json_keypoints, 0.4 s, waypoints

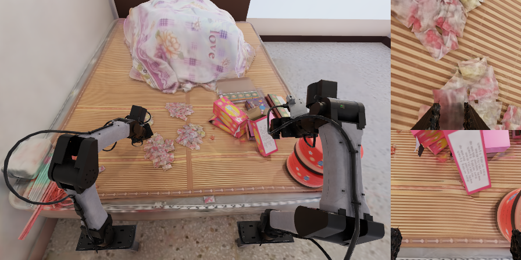R 273 -354 310, 47 -1 -88, 1 -100 2, 94. L 443 212 67, 47 -4 -88, 33 -92 22, 22. Camera -102 -9 801, 62 -4 -78, -3 -100 2
{"right": {"points": [217.0, -352.8, 416.0, 272.4, -297.3, 308.7, 273.5, -411.3, 310.9]}, "left": {"points": [386.5, 216.4, 172.7, 450.0, 192.8, 71.5, 436.3, 231.0, 62.5]}}

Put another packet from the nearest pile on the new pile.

{"right": {"points": [216.9, -352.7, 416.1, 272.3, -297.2, 308.9, 273.4, -411.1, 311.1]}, "left": {"points": [314.5, 341.8, 185.2, 369.3, 344.6, 76.6, 349.0, 378.3, 74.4]}}
